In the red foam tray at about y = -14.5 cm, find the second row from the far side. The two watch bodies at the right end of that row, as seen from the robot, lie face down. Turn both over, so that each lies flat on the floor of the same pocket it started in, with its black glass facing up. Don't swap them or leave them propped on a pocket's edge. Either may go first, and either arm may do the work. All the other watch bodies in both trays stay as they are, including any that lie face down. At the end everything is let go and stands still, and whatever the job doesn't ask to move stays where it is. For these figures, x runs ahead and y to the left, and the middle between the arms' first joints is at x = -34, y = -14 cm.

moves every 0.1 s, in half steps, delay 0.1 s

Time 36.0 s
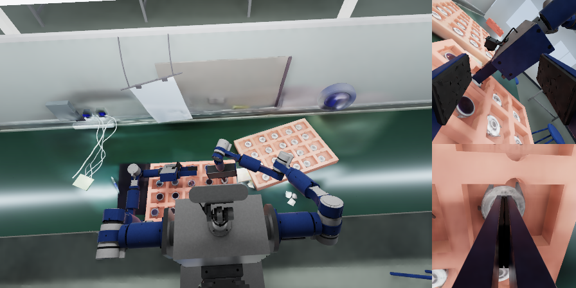C558 R506812383512599507599487505000e566740363 L468783384600500506504430429060e399781309

R514502501 L508500499
R514502501 L506500500
R514502501 L506500500
R514502501 L506500498
R514502501 L508502499
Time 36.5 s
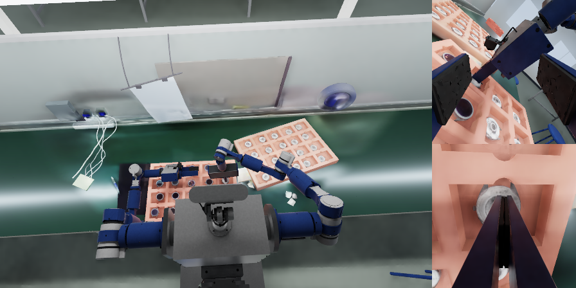C558 R508812383512599507599488505000e568741364 L470783384600500506504430429060e400781309

R514502501 L508502501
R510496501 L506500500
R506492500
R504492500 L504500498
R500492500 L504500498
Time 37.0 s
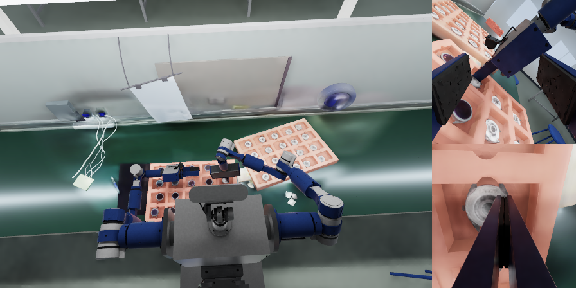C558 R511811383514599507599486504000e570741364 L471783384600500506504430429060e401781309

R500494500
R498496500500500504540
R494496500500500506540 L502500500
R492496499499500508533
R492496499499500508512 L504500500
